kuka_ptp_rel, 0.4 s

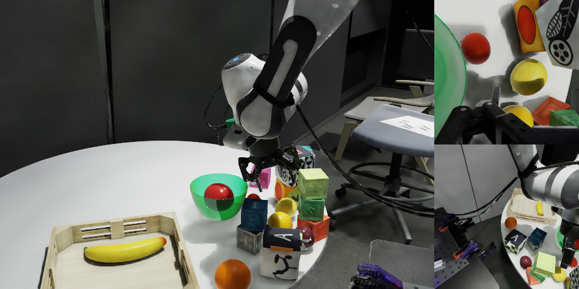R joints -27 34 -11 -116 -27 144 -123, 426 -410 99, -24 -28 -93, -90 -28 32, 80. Camera 234 547 570, 32 -88 -35, -94 -34 0

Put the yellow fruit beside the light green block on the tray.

PTP_REL {A1 0.04, A2 0.65, A3 -0.38, A4 -0.06, A5 -0.01, A6 0.78, A7 -0.02}
GRIP(79.5)
